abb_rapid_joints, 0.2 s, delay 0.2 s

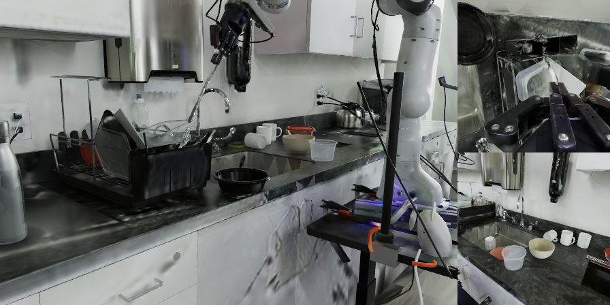R joints 27 -6 16 -108 29 123 31, 401 487 394, 2 54 -84, 2 84 54, 3. Camera -403 1349 353, 65 -74 -20, -75 -66 1
MoveAbsJ [27.0,-6.0,15.5,-108.0,29.5,123.3,30.8], vmax, fine, tool0;
g_MoveTo 2.6;

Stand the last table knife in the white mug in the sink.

MoveAbsJ [23.5,-9.4,10.9,-105.5,28.1,111.7,26.9], vmax, fine, tool0;
g_MoveTo 0.0;
